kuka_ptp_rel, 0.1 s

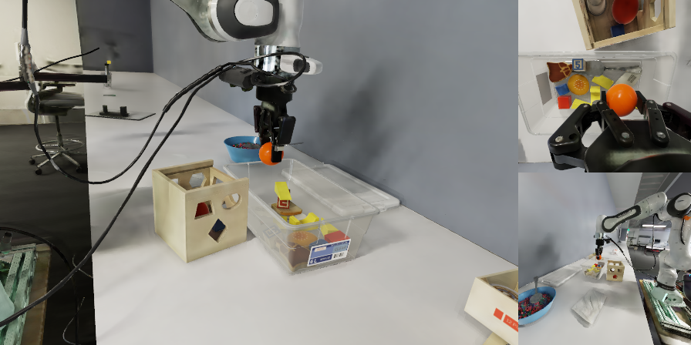R joints 4 2 -4 -116 0 119 1, 565 -2 171, 0 0 -100, 0 100 0, 50. Camera 224 -638 390, 42 84 -34, 90 -43 5

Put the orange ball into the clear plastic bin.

PTP_REL {A1 0.13, A2 0.58, A3 0.16, A4 -0.61, A5 0.03, A6 1.20, A7 0.31}
GRIP(9.4)
